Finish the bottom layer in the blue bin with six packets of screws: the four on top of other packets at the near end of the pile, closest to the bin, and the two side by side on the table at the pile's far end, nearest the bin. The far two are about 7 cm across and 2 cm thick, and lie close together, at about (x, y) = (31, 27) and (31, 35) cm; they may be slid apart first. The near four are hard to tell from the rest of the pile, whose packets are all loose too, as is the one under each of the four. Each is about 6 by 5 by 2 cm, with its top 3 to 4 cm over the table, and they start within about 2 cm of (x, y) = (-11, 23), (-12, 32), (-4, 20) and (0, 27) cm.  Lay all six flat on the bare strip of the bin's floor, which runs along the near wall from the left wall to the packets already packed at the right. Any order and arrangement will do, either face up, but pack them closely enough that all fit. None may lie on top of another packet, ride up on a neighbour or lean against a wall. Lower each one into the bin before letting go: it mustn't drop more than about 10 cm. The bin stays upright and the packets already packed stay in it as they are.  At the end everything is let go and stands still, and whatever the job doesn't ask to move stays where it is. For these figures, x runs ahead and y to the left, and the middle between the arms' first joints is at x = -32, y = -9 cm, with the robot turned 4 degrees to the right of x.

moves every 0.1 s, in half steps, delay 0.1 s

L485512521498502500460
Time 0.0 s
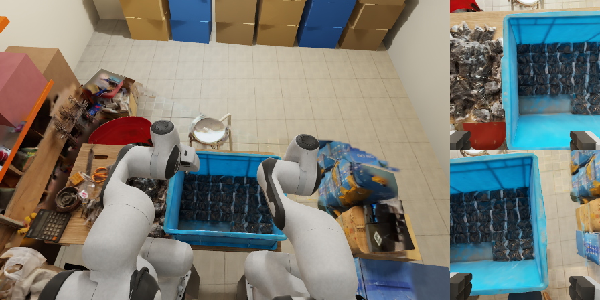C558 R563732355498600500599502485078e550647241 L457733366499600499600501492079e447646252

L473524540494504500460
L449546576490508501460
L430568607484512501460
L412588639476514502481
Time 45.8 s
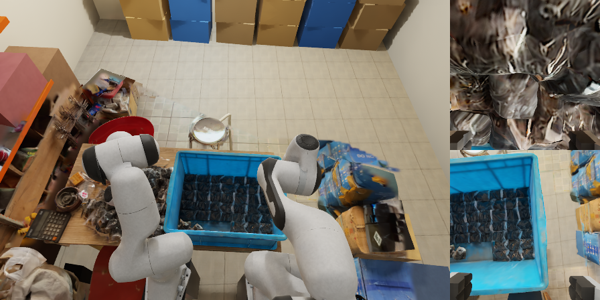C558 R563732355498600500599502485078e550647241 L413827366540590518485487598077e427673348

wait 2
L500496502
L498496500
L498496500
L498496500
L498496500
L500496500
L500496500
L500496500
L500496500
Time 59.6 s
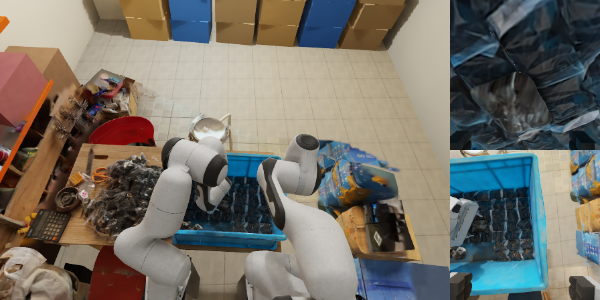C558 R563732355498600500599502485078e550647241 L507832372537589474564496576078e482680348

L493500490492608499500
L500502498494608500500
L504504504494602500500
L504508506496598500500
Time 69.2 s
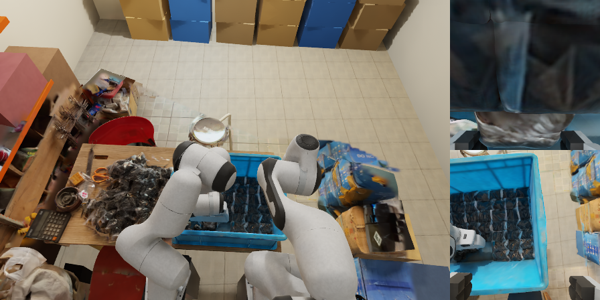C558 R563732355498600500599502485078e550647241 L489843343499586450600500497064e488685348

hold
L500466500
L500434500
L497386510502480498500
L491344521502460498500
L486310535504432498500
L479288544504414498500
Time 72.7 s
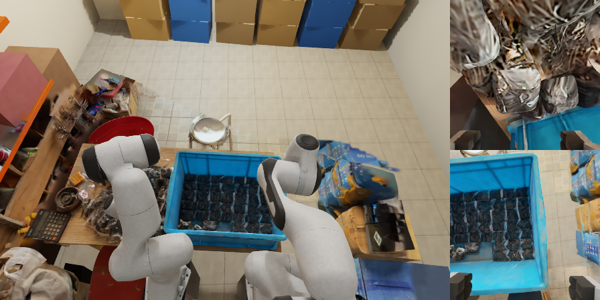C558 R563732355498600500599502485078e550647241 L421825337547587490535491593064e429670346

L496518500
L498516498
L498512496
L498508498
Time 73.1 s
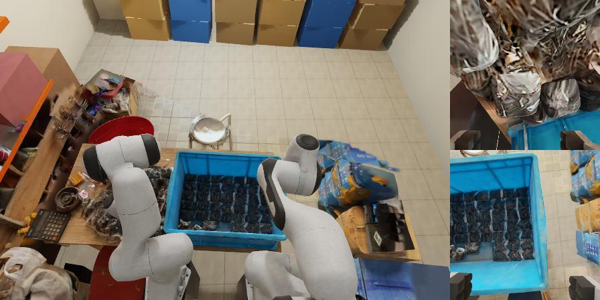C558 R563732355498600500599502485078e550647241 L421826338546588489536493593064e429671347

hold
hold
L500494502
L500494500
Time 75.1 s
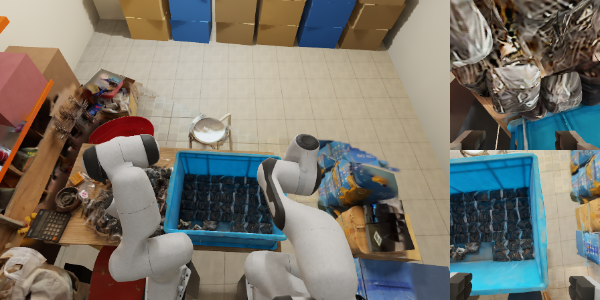C558 R563732355498600500599502485078e550647241 L423827337555582487536490593055e427674349

L503582490483504481500
L499582488485504489500
L503576490487504493500
L505566492489504493500
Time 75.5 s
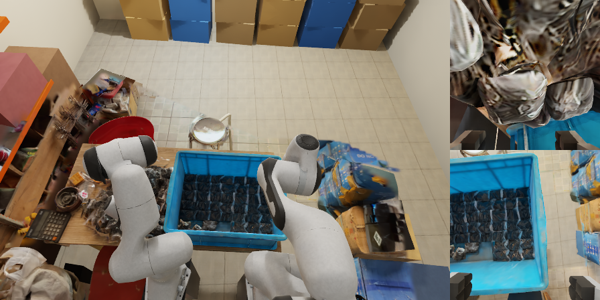C558 R563732355498600500599502485078e550647241 L423834337560579484536491593055e424681352

L506558494492502495500
L504546496492502495500
L502536496494502496500
L504530496494502496500
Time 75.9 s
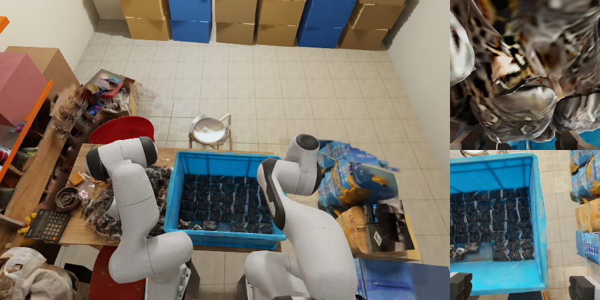C558 R563732355498600500599502485078e550647241 L423838337560578483537492593055e422686354

L504528496494502496500
L504526496494502496500
L504526494494502496500
L504526494494502496500
L504520494494502496500
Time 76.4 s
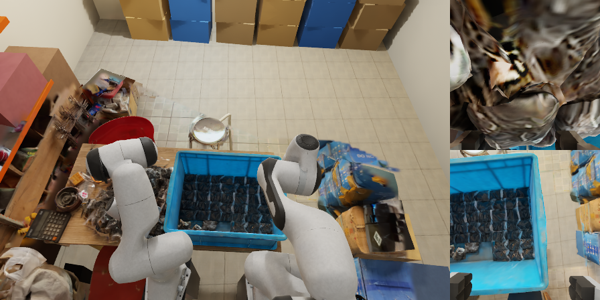C558 R563732355498600500599502485078e550647241 L424840337561577482537493593055e422687355

L502512496
L500504500
hold
hold
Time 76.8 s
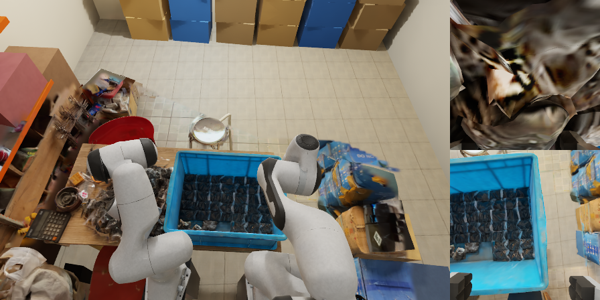C558 R563732355498600500599502485078e550647241 L424841336562576480538493592055e421690356

L500500500500498502494
L500500500500500502494
L500500500500500502489
L500500498500500502489
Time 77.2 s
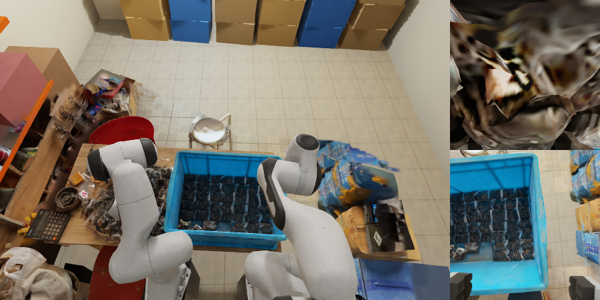C558 R563732355498600500599502485078e550647241 L424841336562576480537494593047e421690356

L500500498500500502494
L500500498500500502489
L500500498500500502494
L500500498500500502494
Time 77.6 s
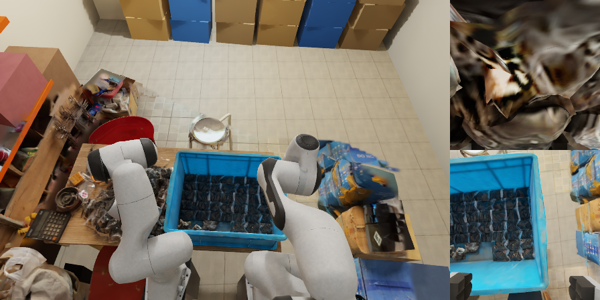C558 R563732355498600500599502485078e550647241 L424841336562576480537494593043e421690356

L500500498500500502494
L500500498500500502504
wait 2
L496466500
L494434502
L492388529
L490344557500498500500
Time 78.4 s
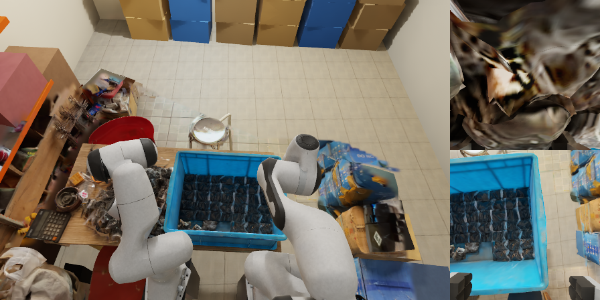C558 R563732355498600500599502485078e550647241 L423840336561577479537495593043e423686354

L497308592
L506286616506494498500
L513282621506494496500
L516286615506494496500
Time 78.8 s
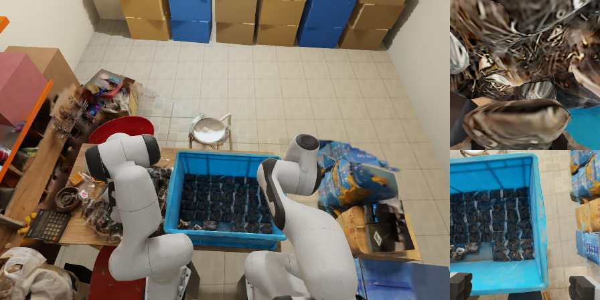C558 R563732355498600500599502485078e550647241 L419818353560578480536497593043e430670345

L516294607504494494500
L513302603502494496500
L535312598502492494500
L559320594502492496500
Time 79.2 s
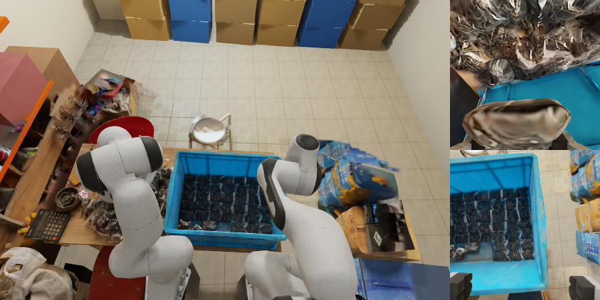C558 R563732355498600500599502485078e550647241 L421792372561578483532496595043e436654331

L611354562500490496500
L655384531500490496500
L688422494500488496500
L706450469500486496500
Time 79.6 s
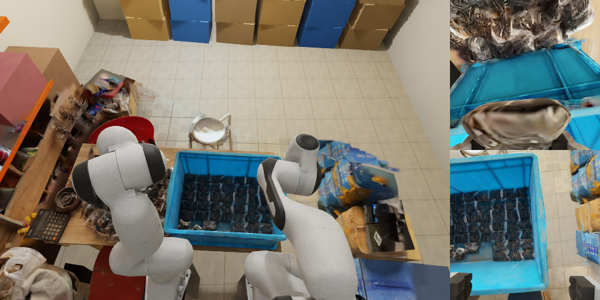C558 R563732355498600500599502485078e550647241 L438776384562577486526497596043e442647320

L709466453502482496500
L705472445502482496500
L697480448504482498500
L691488450504482498500
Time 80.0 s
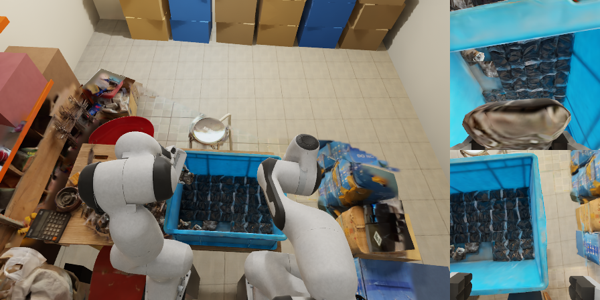C558 R563732355498600500599502485078e550647241 L470776380563577490518498598043e450644313

L673524455504484498500
L655560459502486498500
L614610466500490498500
L578656476500494500500
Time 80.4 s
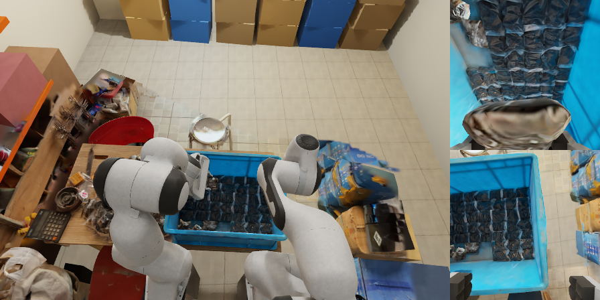C558 R563732355498600500599502485078e550647241 L496781374564577497508497600043e458646316

L549690490
L536710503
L533710512502500498500
L535704515
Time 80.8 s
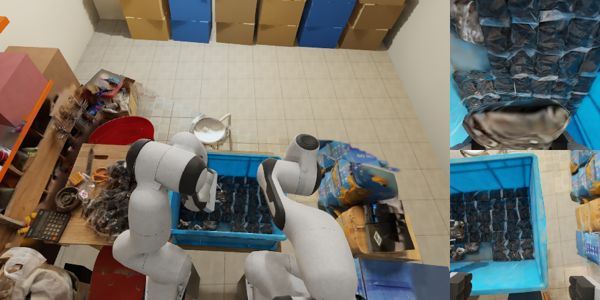C558 R563732355498600500599502485078e550647241 L502808369563577497506499600043e468660335

L531674518
L528642520506500498500
L522598524508500495500
L518562527510500495500
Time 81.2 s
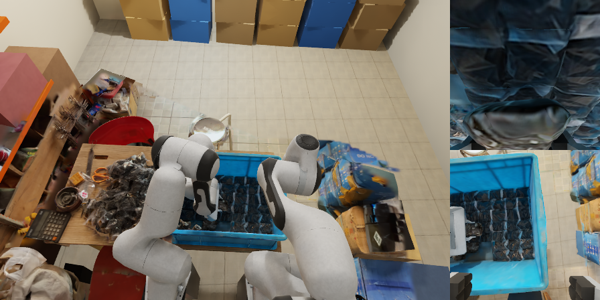C558 R563732355498600500599502485078e550647241 L505834368562578496505501600043e474680351

L514534529510502495500
L512516527510502493500
L512502525510502493500
L510496523510502493500
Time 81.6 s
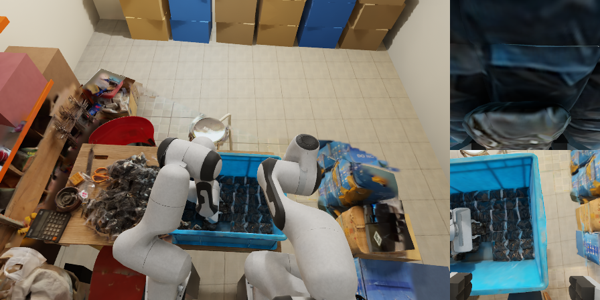C558 R563732355498600500599502485078e550647241 L505840369562578496505501600043e476687355

L510498521510502493500
L508498522510502495500
L508496522510500495500
L507496520508500495500
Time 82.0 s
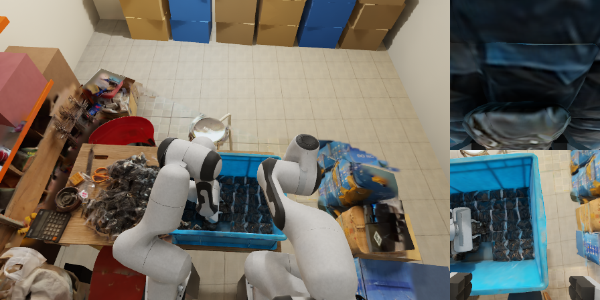C558 R563732355498600500599502485078e550647241 L506840369563578497506500600043e476688355

L507498518508500495500
L503498512
L500496506
L500496500
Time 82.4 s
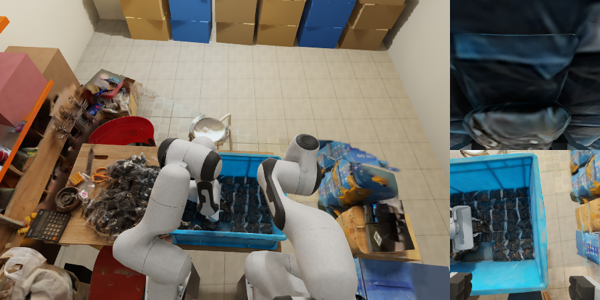C558 R563732355498600500599502485078e550647241 L507840372564577499506496600043e476688355

L500496498
L500496498
L500496498
L500496498
L500496498
L500496498
L500496498
L500496498
L500496498
L500496498
L500496498
L500496498
L500496498
L500496498
L500496498
L500496498498500500535
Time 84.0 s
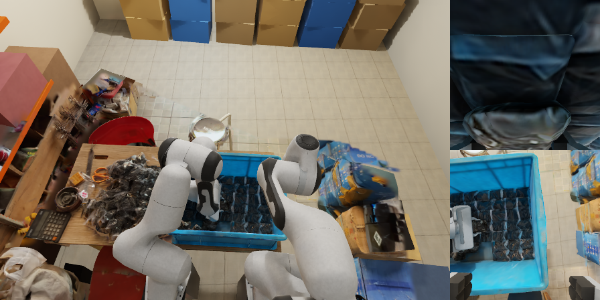C558 R563732355498600500599502485078e550647241 L507840372564577499506496600043e477688355

L500496498498500500535
L500496500500500500526
L500496500500500500505
L500496500
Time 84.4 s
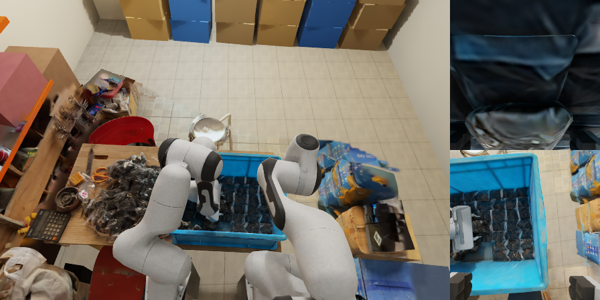C558 R563732355498600500599502485078e550647241 L507840371564577499506496600079e476688355

L500496500
L500496500
L500476500500518502500
L500454500498536504500
L500446500498558506500
L496444502501570510500
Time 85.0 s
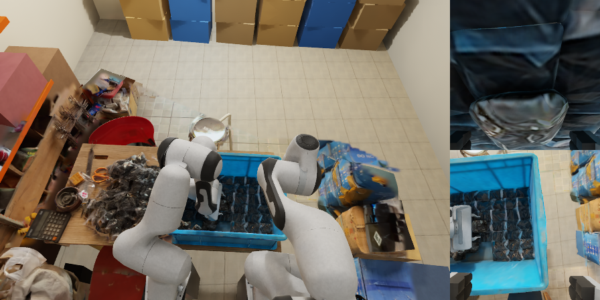C558 R563732355498600500599502485078e550647241 L507836371564576489520497598078e477685353

L494462500503586514500
L492482497505598516500
L494498494507606516500
L494510500509608513500
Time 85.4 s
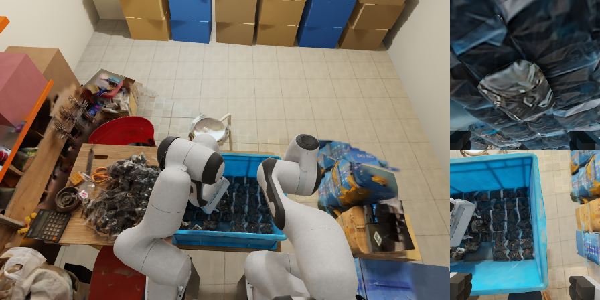C558 R563732355498600500599502485078e550647241 L506830370548580464563497577078e480680349

L496514506511610513500
L497516510513610511500
L495520514513604509500
L495522514512600505500
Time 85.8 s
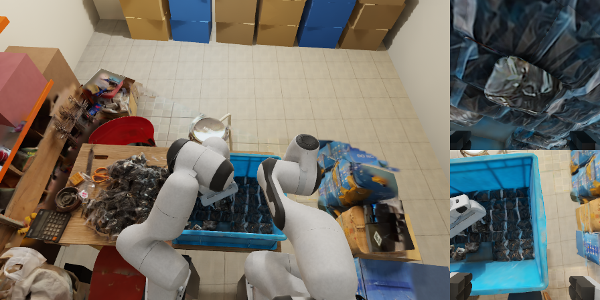C558 R563732355498600500599502485078e550647241 L506828368519584450595498533078e487679344

L493538515508576503500
L491554517506556504500
L489566519504534502500
L487574521502522502500
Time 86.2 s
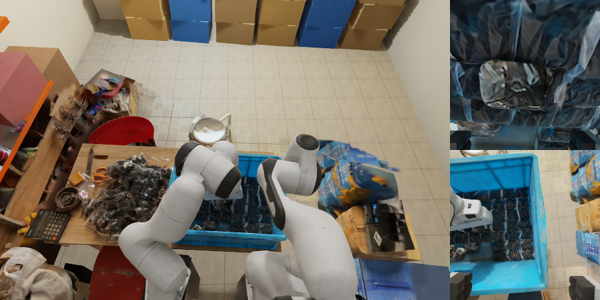C558 R563732355498600500599502485078e550647241 L507829367503586449600498502078e492681342

L488574523502514502500
L490570523504510504500
L492558525504508502500
L494546523504508502500
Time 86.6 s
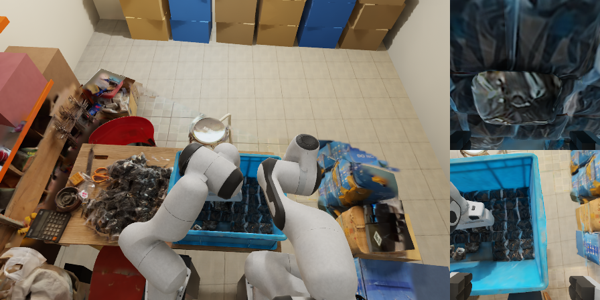C558 R563732355498600500599502485078e550647241 L506835367501586448600499500078e494684343

L496538522504508502500
L496534522504508502500
L495532520504508502500
L495532520504508502500
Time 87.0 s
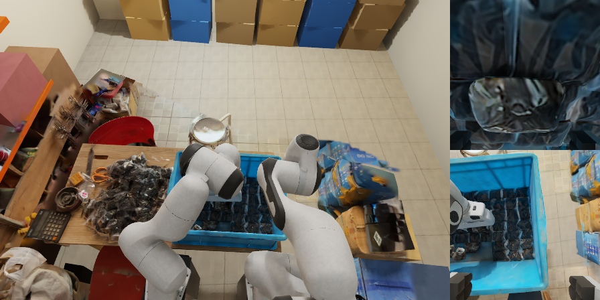C558 R563732355498600500599502485078e550647241 L506836368500586449600499499078e495686344

L495530516504506500500
L495524512
L496516506
L500504502
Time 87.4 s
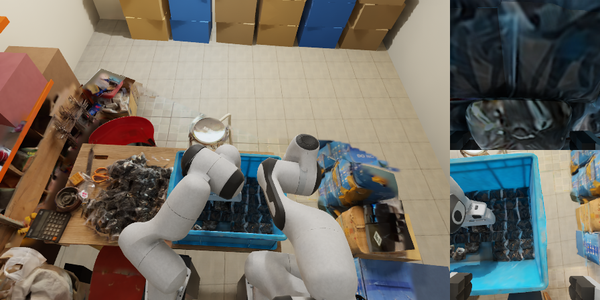C558 R563732355498600500599502485078e550647241 L505840370498587450600500496078e495689345

L502496500
L504492500
L506490498
L504490496
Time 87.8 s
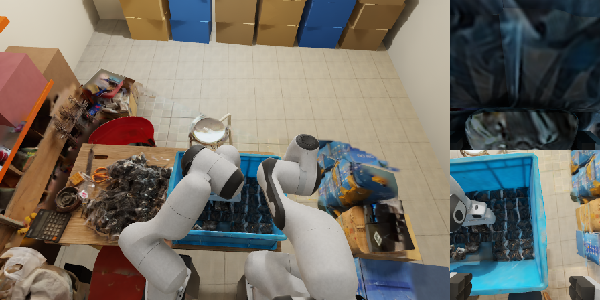C558 R563732355498600500599502485078e550647241 L505841370498587450600499496078e495690346

L502490496
L500490498
L500490498
L500490498
L500492498
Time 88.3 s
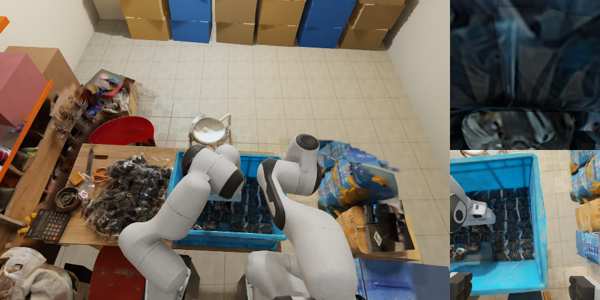C558 R563732355498600500599502485078e550647241 L505840371499587450600499496078e495690346

L498492496
L498494494
L496496494
L498498494
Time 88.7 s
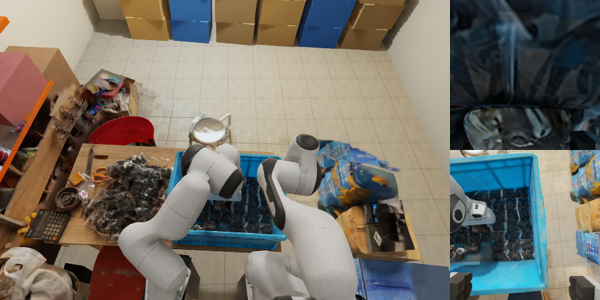C558 R563732355498600500599502485078e550647241 L505839370499587450600499496078e495689346

hold
hold
hold
hold
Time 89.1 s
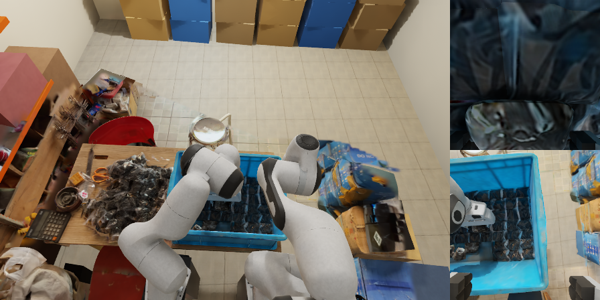C558 R563732355498600500599502485078e550647241 L505839370499587450600499496078e495689345

L500502502500500502494
L500502502500500502494
L500502502500498502489
L500502502500498502489
L500502502500498502489
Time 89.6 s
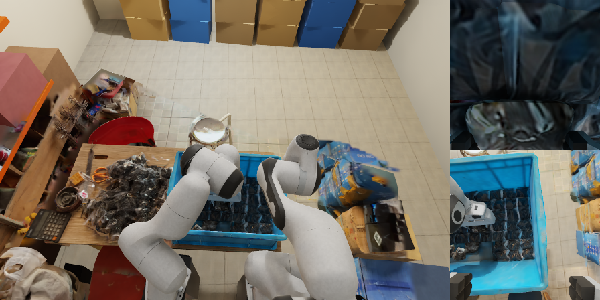C558 R563732355498600500599502485078e550647241 L505839370499587450600499496058e495689345

L500502502500498500489
L500502502500500500494
L500502502500500500489
L500502502500500500494
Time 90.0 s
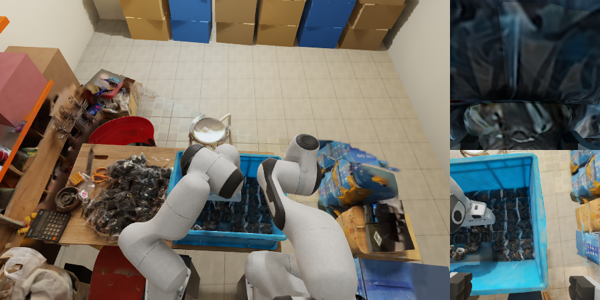C558 R563732355498600500599502485078e550647241 L505839370499587450600499496057e495689345

L500502502500500500494
L500478498500500500494
L498456494500500500504
L481452459496500500500
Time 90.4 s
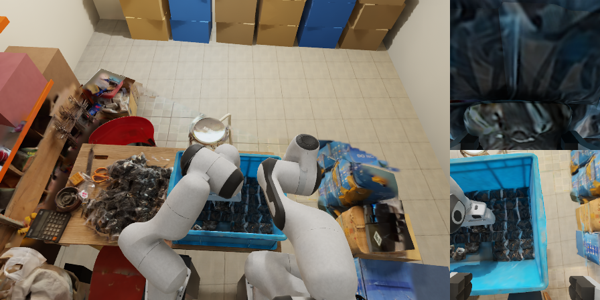C558 R563732355498600500599502485078e550647241 L505839370499587450600499496057e494688345

L462452421492500501500
L441460374488500501500
L428470343488502501500
L426478335488502497500
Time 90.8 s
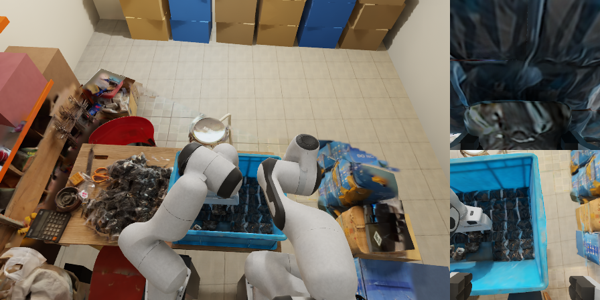C558 R563732355498600500599502485078e550647241 L499835358497584446600502497057e493683343

L428480337490500495500
L442490362492500495500
L456500387496498494500
L476510424497498492500
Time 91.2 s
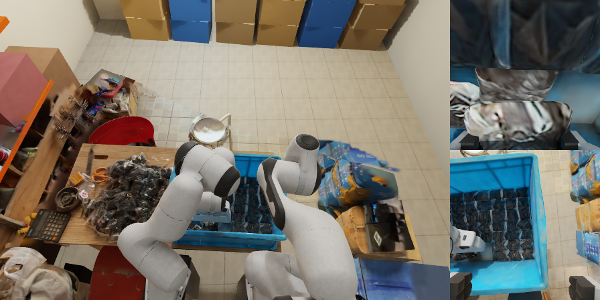C558 R563732355498600500599502485078e550647241 L489835335496581442600503496057e491680343

L492518448499500492500
L500518472500500494500
L501516486
L499522490
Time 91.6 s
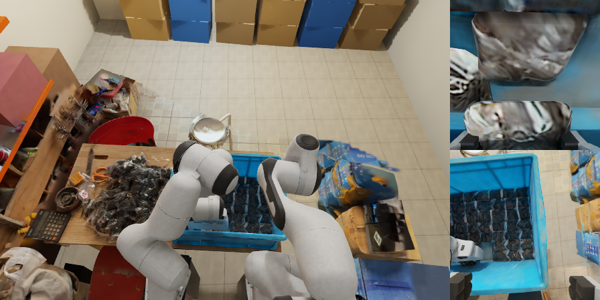C558 R563732355498600500599502485078e550647241 L488835330497581441600501496057e490680344

L499528492
L499534492
L501540492
L503544492
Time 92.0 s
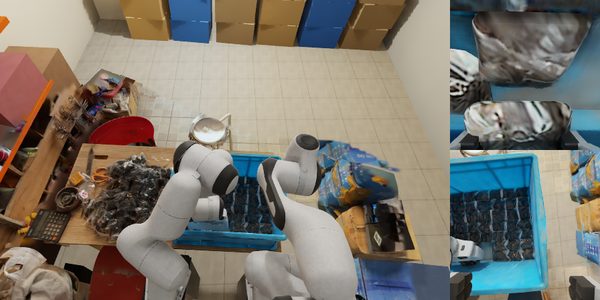C558 R563732355498600500599502485078e550647241 L487836330496581442600502496057e490682344

L503546492
L503540492
L503534492
L503526492
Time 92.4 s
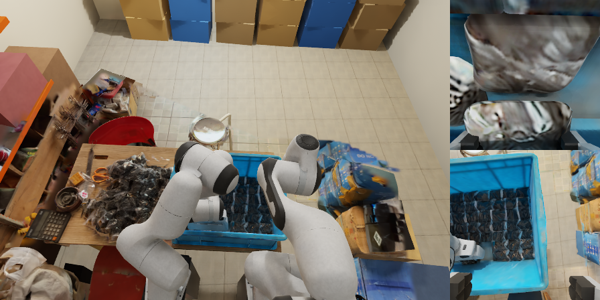C558 R563732355498600500599502485078e550647241 L487839330496581442600502496057e490684346

L505522490
L505520490
L505520490
L503518492
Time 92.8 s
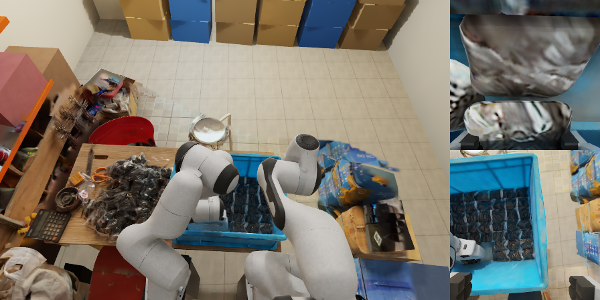C558 R563732355498600500599502485078e550647241 L487840330497581442600501496057e491685346

L501514492
L499510490
L499506490
L499502490
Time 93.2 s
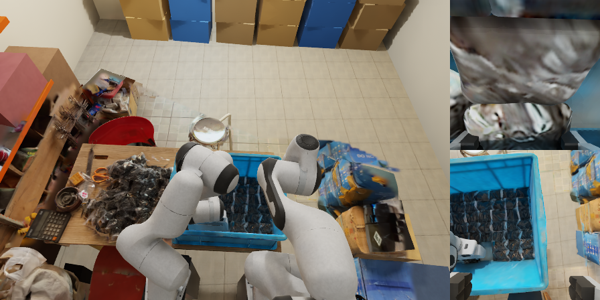C558 R563732355498600500599502485078e550647241 L488842330498581442600500497057e491687347

L499502492
L499502492
L499502492498500500514
L499502492498500500509
L497500492498500500507
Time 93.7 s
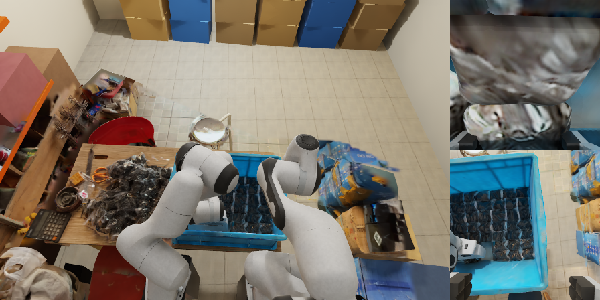C558 R563732355498600500599502485078e550647241 L489842329499581441600499496068e491687347

L494500500
L494498504
L494498506
L494498506
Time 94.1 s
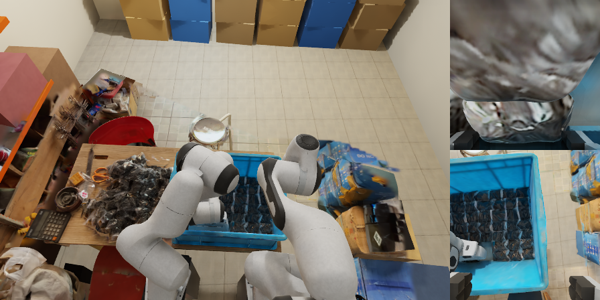C558 R563732355498600500599502485078e550647241 L488843328498581441600499497065e491686347

L494498506
L495468514
L498438522
L495392538
L494348553504502500500
L487306567506504502500
L483278573508502503500
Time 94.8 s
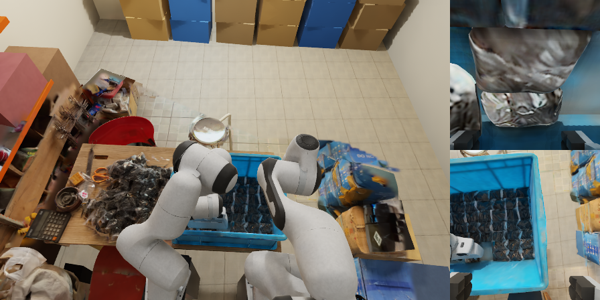C558 R563732355498600500599502485078e550647241 L486832335499580440600498496065e486677342

L483266567508502501500
L484268561508500501500
L474276554506500502500
L464288551506500504500
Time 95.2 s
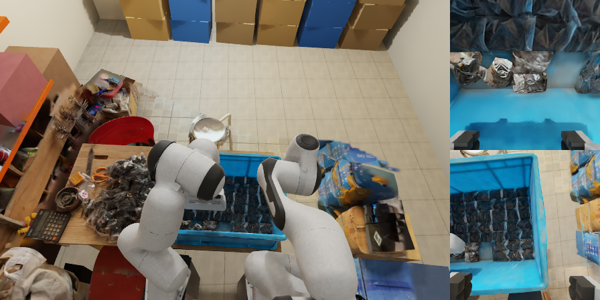C558 R563732355498600500599502485078e550647241 L483802349499582442600498495065e474656326

L427314545508500503500
L395338540508500503500
L354384527508498503500
L327420515508498503500
